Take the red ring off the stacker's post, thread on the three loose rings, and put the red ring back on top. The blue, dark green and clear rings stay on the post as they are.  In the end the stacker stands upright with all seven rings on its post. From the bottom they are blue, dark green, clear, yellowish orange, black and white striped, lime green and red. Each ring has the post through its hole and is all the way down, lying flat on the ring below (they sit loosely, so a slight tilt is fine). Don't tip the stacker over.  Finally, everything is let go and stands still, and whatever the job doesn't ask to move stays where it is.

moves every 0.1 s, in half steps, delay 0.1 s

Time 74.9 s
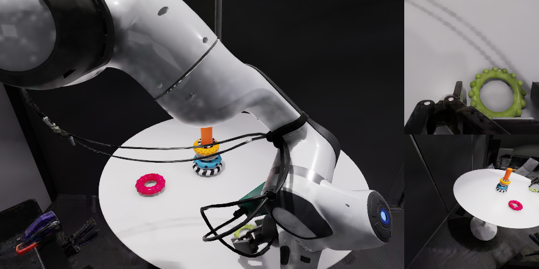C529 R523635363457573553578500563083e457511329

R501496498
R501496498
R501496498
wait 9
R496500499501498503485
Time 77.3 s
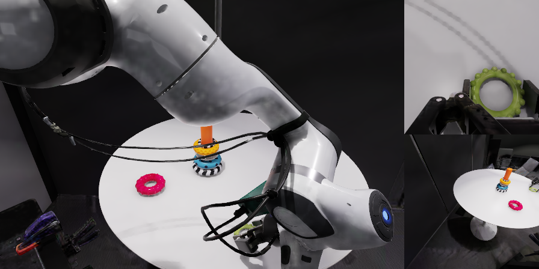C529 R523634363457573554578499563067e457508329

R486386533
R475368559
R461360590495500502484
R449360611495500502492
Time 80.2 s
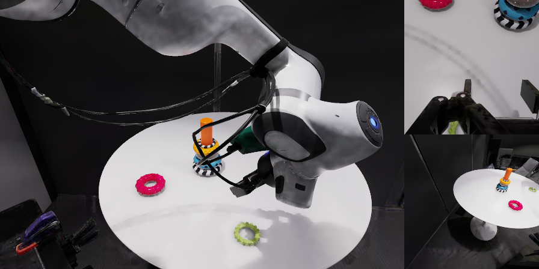C529 R522609377460576551576496565068e447492334

R506552432448504465510
R502548427445506464500
R498542425447506465500
R494532432453506469500
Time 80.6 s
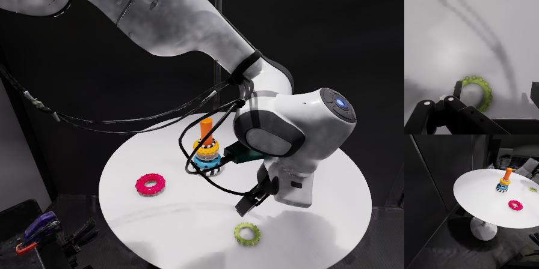C529 R527621367478594527576499565083e443491341

R492524438462506474500
R488512449472506482500
R486504459481504487500
R487494470487504494500
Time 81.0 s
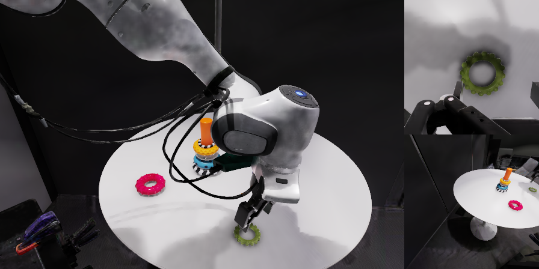C529 R528626362490599511576500565083e440490347

R487488476492504497500
R487486483
R486486485
R486486487
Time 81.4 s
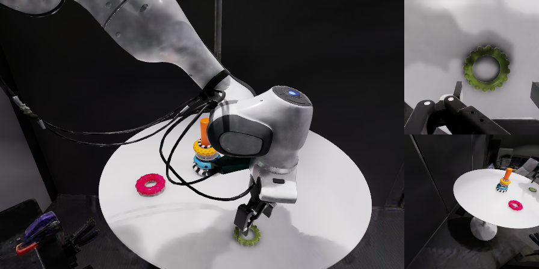C529 R528626360491599509576501564083e439489348

R486486487
R486486491
R487488494
R492492497
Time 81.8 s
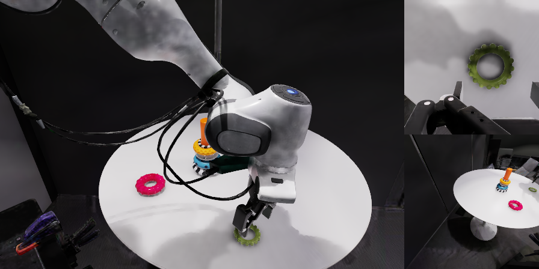C529 R527625359491599508577502564083e438489348

R496496499
hold
hold
R504504501
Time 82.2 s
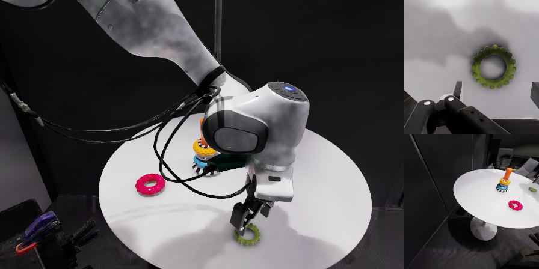C529 R526624359491599508577502563083e437487348

R504504501
R504504501
R504504501
R504504501
R504504501
R504504501
R504504501
R504504501
R504504501
R504502501
R504502501
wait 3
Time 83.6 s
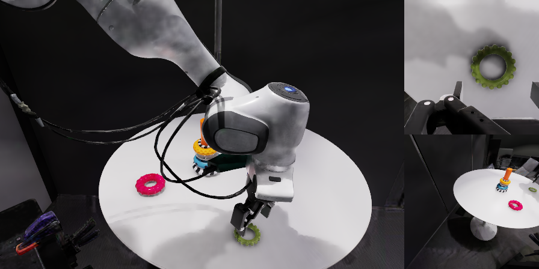C529 R527625359491599508577502563083e437488348

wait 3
R497506503502496501500
R496514505502492501500
R495528509502484501500
R495540513502476501500
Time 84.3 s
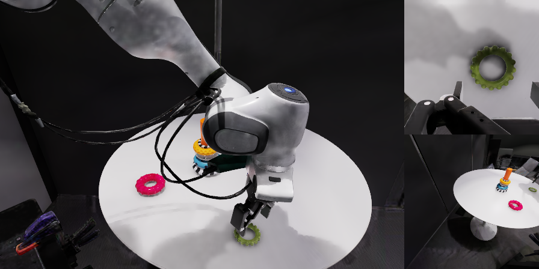C529 R526625359491599508577502564083e438488348

R496542511501474498500
R499540508501474498500
R500536506503480499500
R500534506503486499500
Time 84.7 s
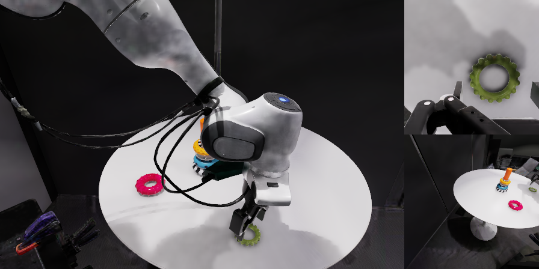C529 R525631361490599506570502571083e439491349

R501530504503490499500
R501528504503492499500
R501522503504494499500
R503516503504494499500
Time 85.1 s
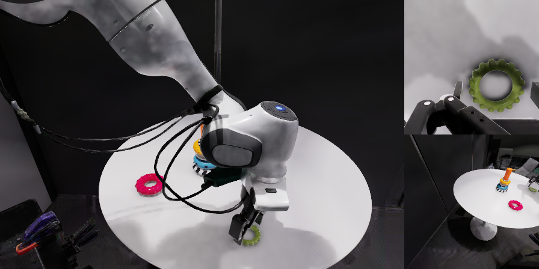C529 R524636362490599505568503573083e440494350

R504508501504494499500
R504504501504496499500
R503502503504496499500
R501500503504496499500
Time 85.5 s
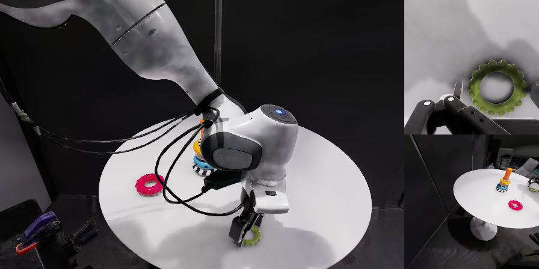C529 R525637362490599505568503573083e441495350

R501502503504496499500
hold
hold
hold
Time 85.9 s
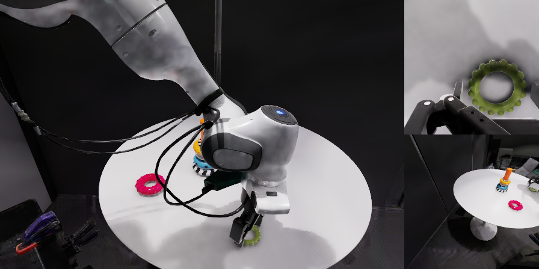C529 R525637362490599506567502574083e441495350

hold
hold
hold
hold
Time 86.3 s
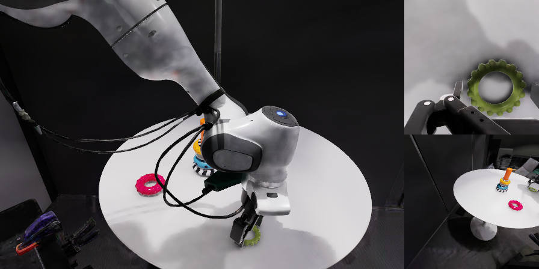C529 R525637362490599507567501575083e442495350

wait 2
R500498500503498499500
R500498500505498498500
R498500499505498498490
R496500499503500499490
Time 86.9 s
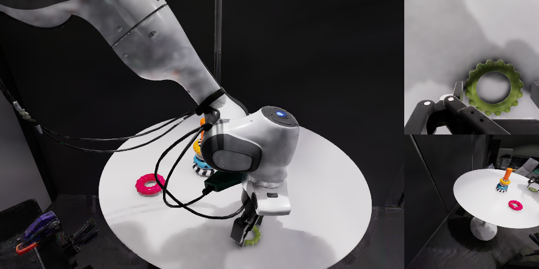C529 R526637362491599509566499575081e442495349

R493500496502500501488
R492502497
R492502499500500500471
R490504499500500500474
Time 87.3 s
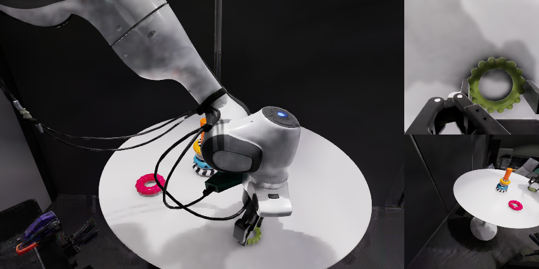C529 R526637362492599509566499575068e442494349

R490504499500500500476
R488502498499500502478
R489500494499500502478
R489500494499500502478
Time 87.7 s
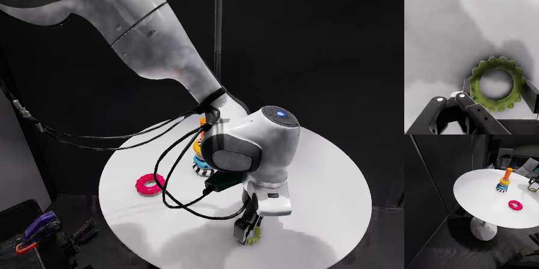C529 R526636363492599510566498575065e442494349

R489500494
R489500494
R489500494
R489500494
R489490494
R489480494
R489452496
R487424500
R482400511
R471386522
R457376546496500505490
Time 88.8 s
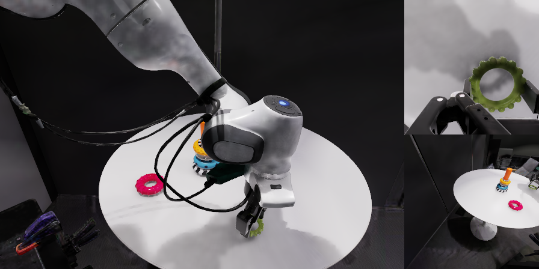C529 R528628365493599512565495576065e438489348

R443374567494502504490
R435368585494502506490
R429364596492502506490
R429360596492502506490
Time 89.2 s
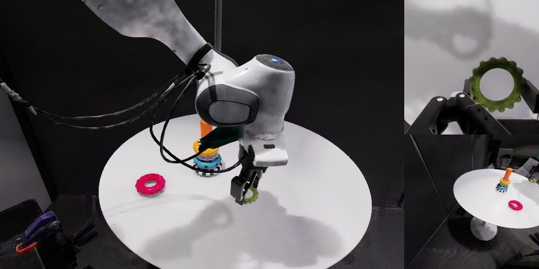C529 R524613377493599513564495577065e431481348

R431360595492504504490
R435362590492504504490
R440362589492504504490
R443374592492504506490
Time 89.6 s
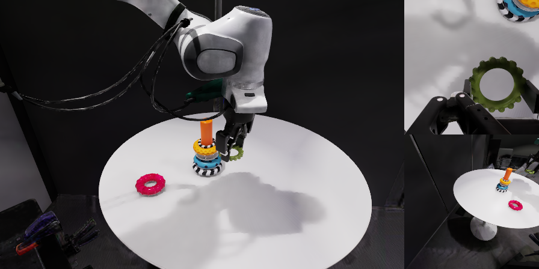C529 R516593396493599513563494578065e421474348

R445384598490504503490
R448422601490506503490
R449456605489506502490
R454500598489506502490
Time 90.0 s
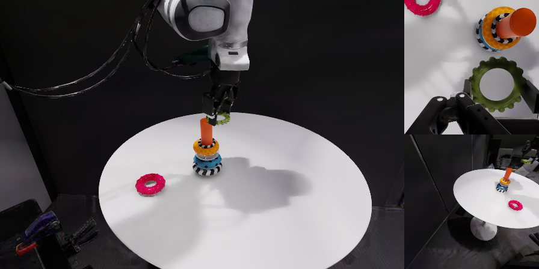C529 R507576416492599515562493578065e415471349

R460532592489506502490
R473550571487506502490
R484556558487506500490
R495546539490506499490
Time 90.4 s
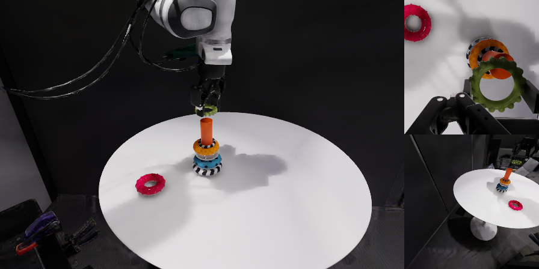C529 R500580428490599513561496579065e414473354

R501532528492506497490
R505516516494506498490
R506504508496508499490
R505498504496508499490
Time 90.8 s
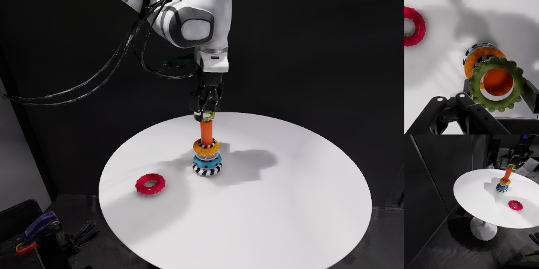C529 R499585432491599511561497579065e415477358

R503496503496508499490
R503496503496508501490
R502498501496508501490
R502498501496506501490
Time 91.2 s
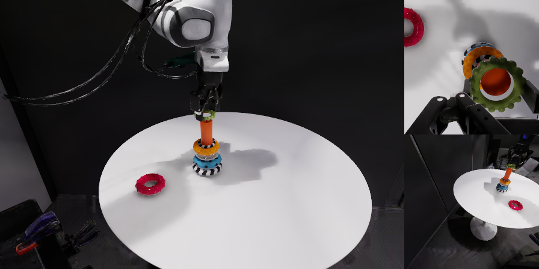C529 R500585433491599511562497579065e416477358

hold
R497502497
R498500495
R498500493
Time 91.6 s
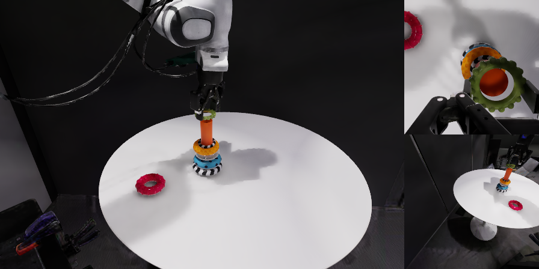C529 R500585434491599511564497577065e416477358

R501498492
R502498494
R501498496
hold
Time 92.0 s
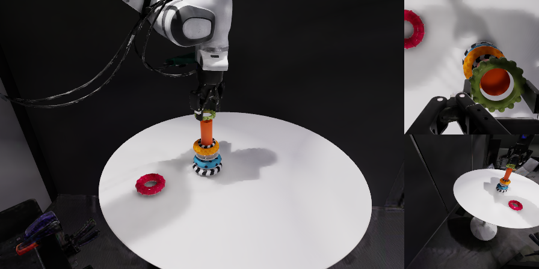C529 R500585433491599510564498577065e416478359

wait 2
R502506501
R504512501
R504512501
R506516502
R506518502
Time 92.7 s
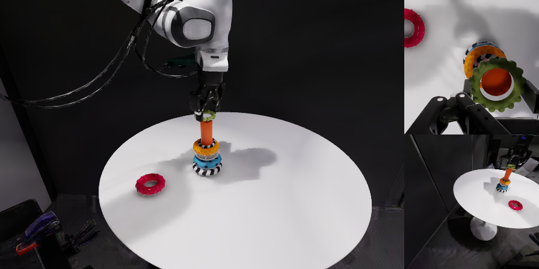C529 R500586433491599509563499577065e416478359

R508518503
R507520504
R509522505
R508520507
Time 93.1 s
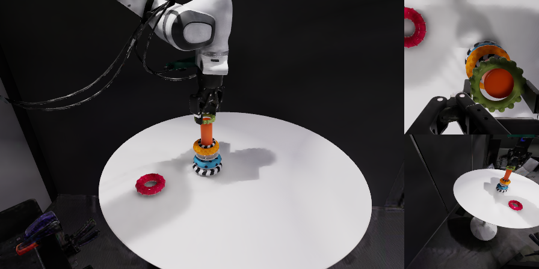C529 R499588432490599508563500577065e416479360

R510522508
R508524507
R508526509
R508524509505500498490
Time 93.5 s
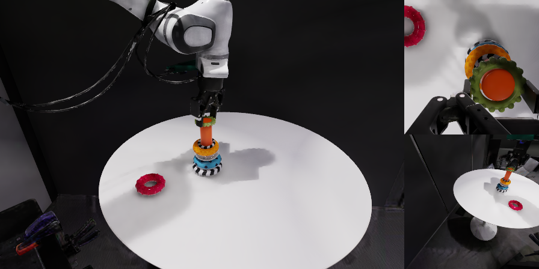C529 R500591432490599507563501577065e417480360

R507524511507500498490
R504524512507500498490
R504524512507500498490
R502524511507500498490
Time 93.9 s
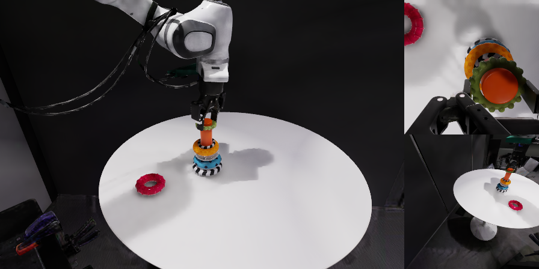C529 R500594431491599506564501577065e417481361

R502520513509500499490
R500520513509500499490
R499522515508500501490
R497524514508500501490
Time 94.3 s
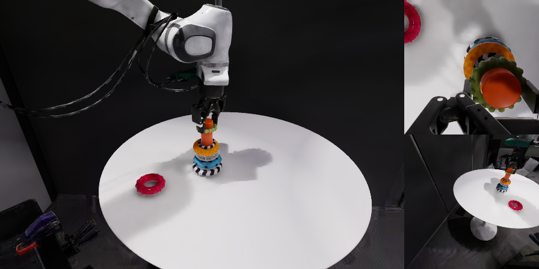C529 R501596431491599506564501577065e418482362

R497526514508500501490
R499520515510500501490
R500520513511500499490
R502522513511500499490
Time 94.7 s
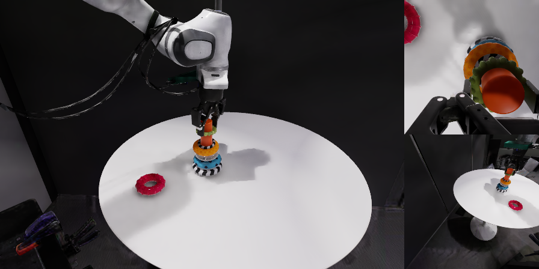C529 R500599431491599505564502577065e418483363

R500524513511498499490
R498526512510498501490
R499522510510498501490
R499522510510498501490
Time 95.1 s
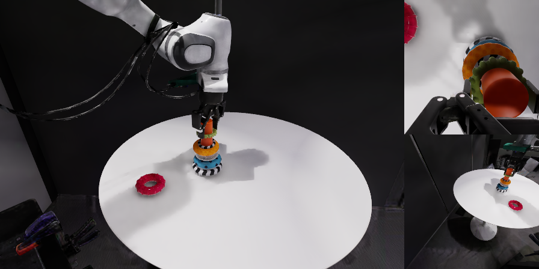C529 R501601432492600505564501577065e418484364

R501522511510498501490
R501520511510498501490
R501516511510498501515
R501512511510498501515
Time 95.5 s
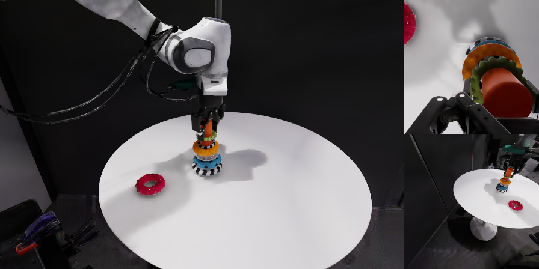C529 R500603432492600505564502577065e419485364

R502508511511498499515
R502506511511498499508
R502504511511498499500
R501506511510498501500
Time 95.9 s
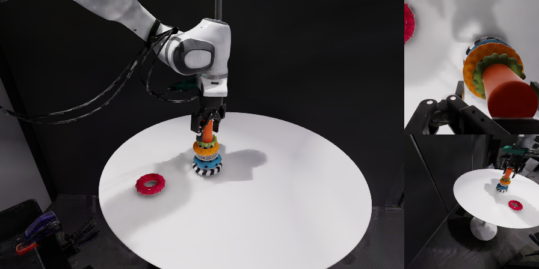C529 R501604432492600505564501577080e419485365

R497506508510498501500
R499504502506498502500
hold
hold
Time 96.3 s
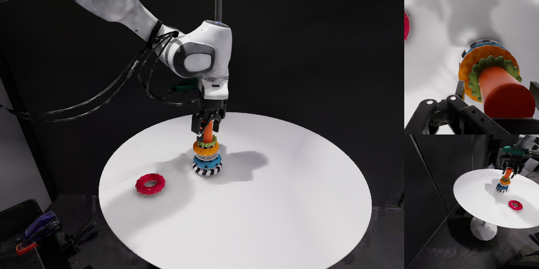C529 R501605433491599509564499577080e420485364

R497498501
R496498501
R497496501
hold
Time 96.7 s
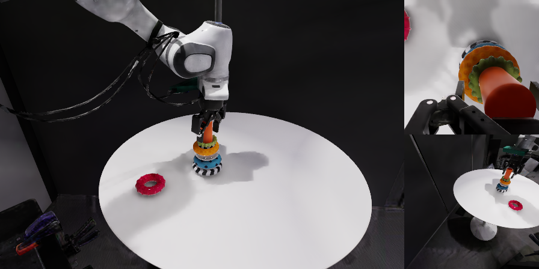C529 R501605433491599509563498577080e420485364

hold
hold
hold
hold
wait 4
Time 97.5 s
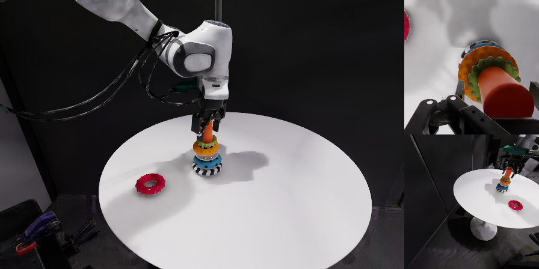C529 R501605433491599509563498577080e420485364

hold
R497502497
R497502497
R497502497
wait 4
R500490500500500500509
R500480500500500500509
R501452498500500500507
R499426497
R499396496
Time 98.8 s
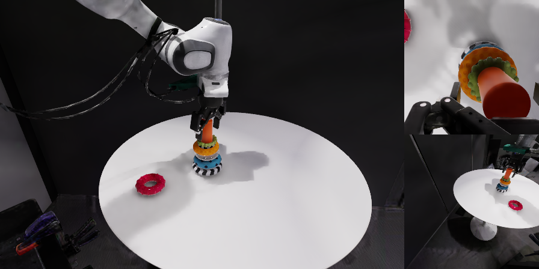C529 R501602434491599510563498577089e419484363

R500374494
R483378471499500502500
R466388450502500507500
R432434413506500515500
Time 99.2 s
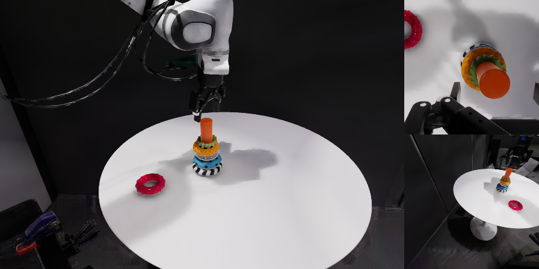C529 R499582432489599513563497578089e415476356

R407474383510500520500
R394532377514498522500
R390570384519496525500
R407608407520496522500
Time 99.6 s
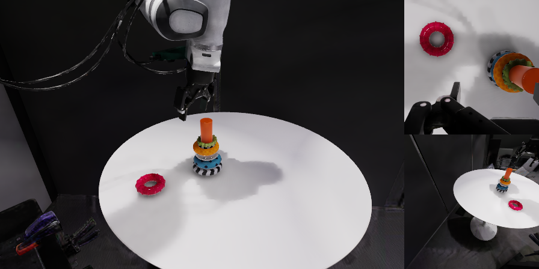C529 R485582416477596516563502578089e411467347

R423634429519498517500
R438644447518498515500
R447648457517498512500
R462636464516498510500
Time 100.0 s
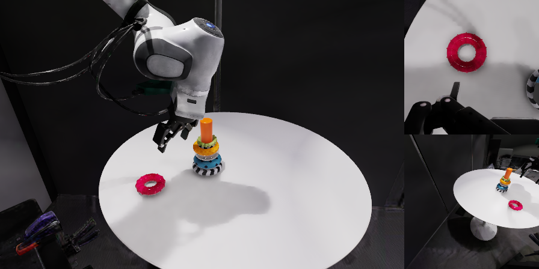C529 R473599406467591524562502578089e411466344

R474626470514498509500
R487604476511498506500
R495586484509500503500
R504562493508500501500
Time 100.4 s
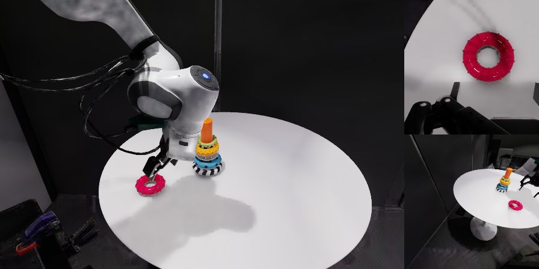C529 R464618400460587528561502579089e417471348

R509546499506500500500
R514528503
R520518505
R521512507
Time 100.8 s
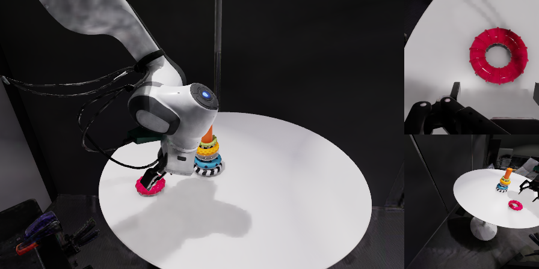C529 R463622399458586529561502579089e419474350

R523512508
R523512508
R523512508
R521510505
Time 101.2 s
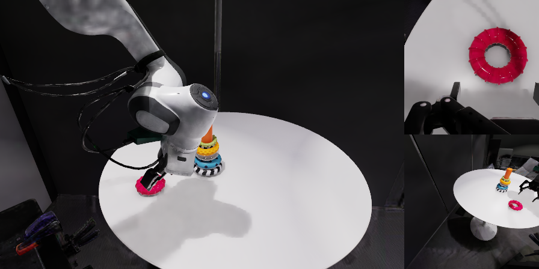C529 R463622399459586530561501579089e420474350

R516510503
R509508503
R505504504
hold
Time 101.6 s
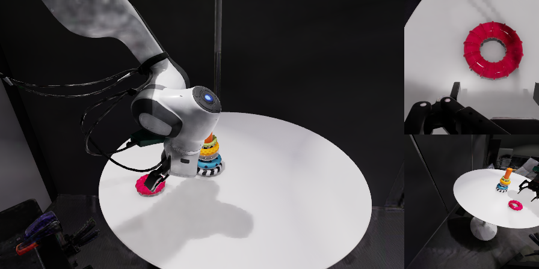C529 R465624399460586531561500579089e421475350

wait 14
R496506501
R493516502
R489532507
R486550510
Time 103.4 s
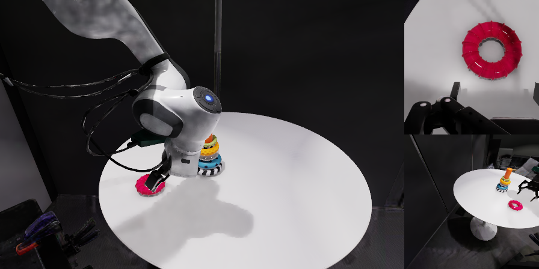C529 R465624400460586531561500579089e422476351

R485560514
R485566514
R486560516
R487550519
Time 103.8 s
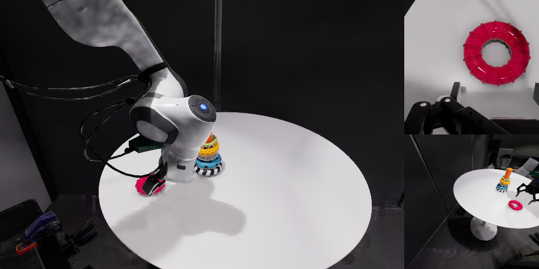C529 R462630401460586531562501578089e423478353

R490540522
R492530523
R495524521
R498520518
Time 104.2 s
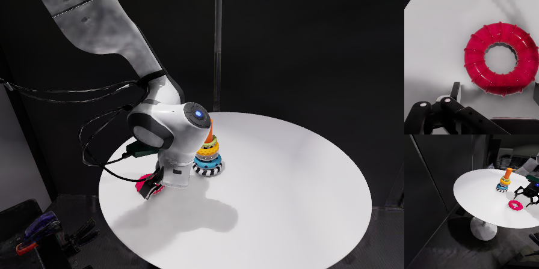C529 R460634403460586530562501579089e423480355

R502518513
R505516510
R506516508
R506516508
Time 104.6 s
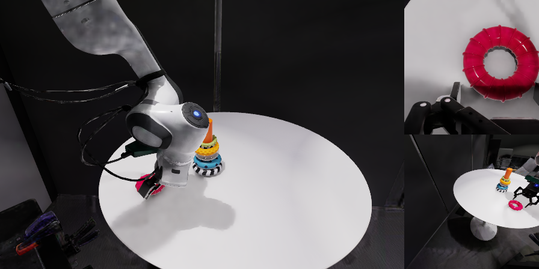C529 R459634404460586531562501579089e423481356

R504514506
R502512505
R503506503
hold
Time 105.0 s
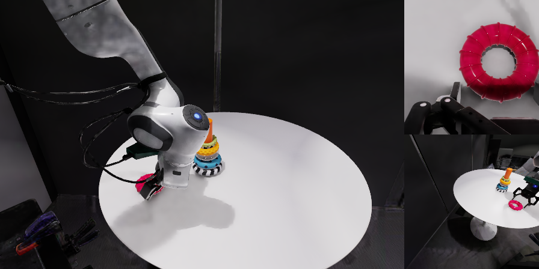C529 R459636404460586531561500579089e424482357

hold
R500496500
R499496497
R499496497
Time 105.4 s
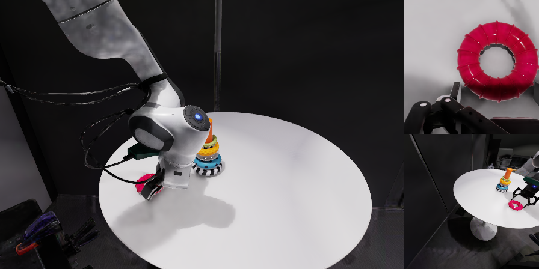C529 R460636405460586531561500579089e424482357

R499496497
R499496497
R499496497
R499496497
R499496497
R499496497
R496496499
R496496499
R496496499
R496496499
R496496499
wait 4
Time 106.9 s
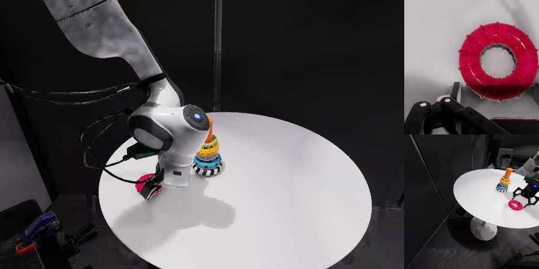C529 R460636404460586531561500579089e424482357

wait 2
R494502506
R487502513
R485502514
R487502513
R493502508
